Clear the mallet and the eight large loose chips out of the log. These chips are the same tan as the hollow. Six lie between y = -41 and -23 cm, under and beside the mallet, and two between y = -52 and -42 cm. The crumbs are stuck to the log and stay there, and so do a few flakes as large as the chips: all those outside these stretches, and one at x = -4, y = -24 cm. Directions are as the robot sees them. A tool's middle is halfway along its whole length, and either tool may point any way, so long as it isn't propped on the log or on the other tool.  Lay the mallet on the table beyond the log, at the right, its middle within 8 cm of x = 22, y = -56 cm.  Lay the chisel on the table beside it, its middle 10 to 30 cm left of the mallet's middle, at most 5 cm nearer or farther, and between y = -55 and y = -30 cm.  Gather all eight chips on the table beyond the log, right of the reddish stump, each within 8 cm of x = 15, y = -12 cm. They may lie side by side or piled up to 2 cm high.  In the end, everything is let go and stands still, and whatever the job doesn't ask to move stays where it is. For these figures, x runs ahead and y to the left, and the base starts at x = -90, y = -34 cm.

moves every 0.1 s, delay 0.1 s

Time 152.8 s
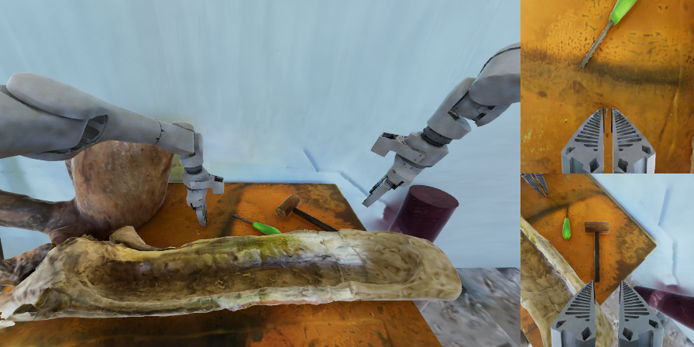C530 R596598378483594530566488574059e635505277 L450643393500600500508500400017e435511323 E500530

hold
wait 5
L501494499500502499500
L501487498499503499500
L500471493499506497500
L501459491499509496500
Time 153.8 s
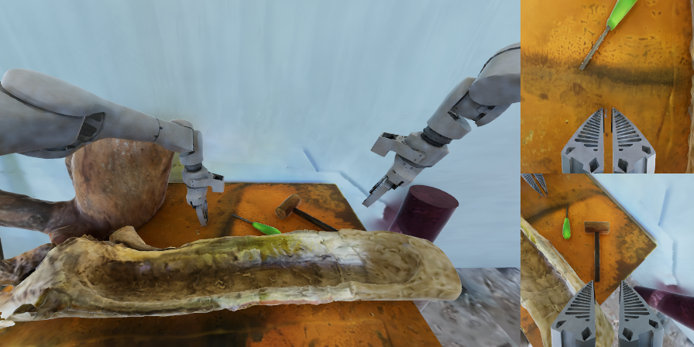C530 R596598378483594530566488574059e635505277 L451640392502600499505499400018e434508322 E500530

L507452483499511495500
L513452476500512495500
L517454470500512494505
L519456468499512494505
L520458467499512495505
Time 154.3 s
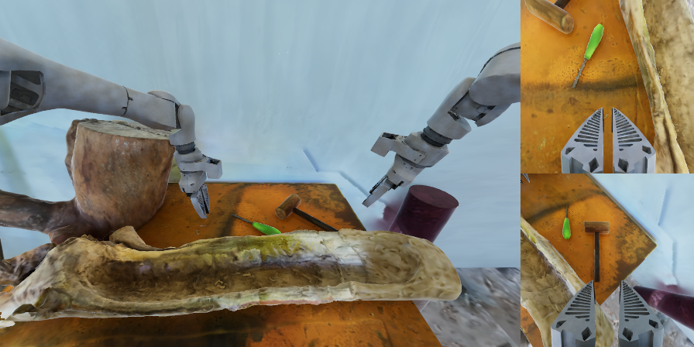C530 R596598378483594530566488574059e635505277 L458619380511599495485497401020e423494313 E500530

L521460467499512495500
L521469470500510495500
L522478475500509496500e496482486
L523482475499509496500e501483489
L515487486500506497500
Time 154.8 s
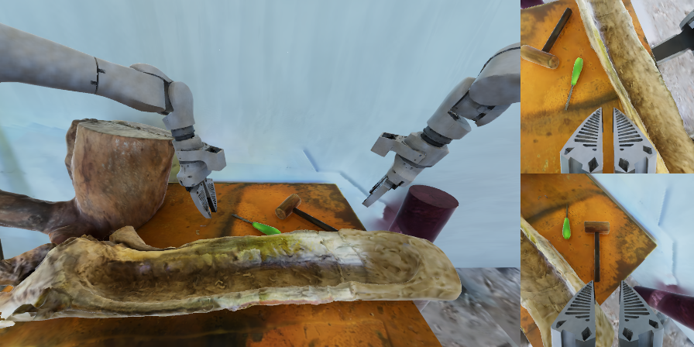C530 R596598378483594530566488574059e635505277 L469604364518598490467497406023e417485304 E500530

L517494486500505497500
L524498480499506497500
L530498476499508496500e507492499
L519499485499505497500e508491499
L519498486500505498500
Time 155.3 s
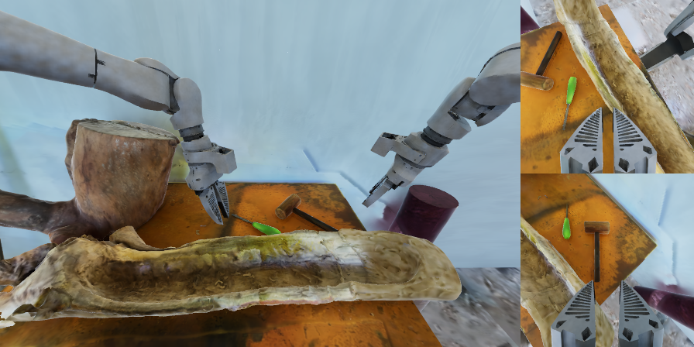C530 R596598378483594530566488574059e635505277 L480602356522597487457498410023e418482303 E500530

L525498481500507497500
L530499475499508496500
L519500484499505498500
L519504484499505498506
L526506481499507496506
